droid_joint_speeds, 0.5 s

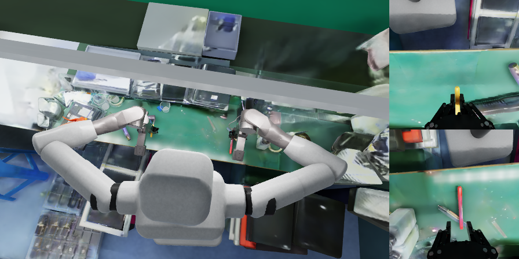R joints 74 69 -91 -120 -18 -26 79, 301 -243 83, 1 0 -100, 21 98 0, 32. L joints -83 56 105 -115 31 -33 -66, 334 194 52, 8 -1 -100, 12 99 0, 9. Camera -1 -39 1139, 31 1 -95, 3 -100 0

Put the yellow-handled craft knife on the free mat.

[0.00, 0.00, 0.00, 0.00, 0.00, 0.00, 0.00, 0.56, -0.09, -0.39, 0.13, 0.06, -0.25, 0.28, -0.08, 1.00]
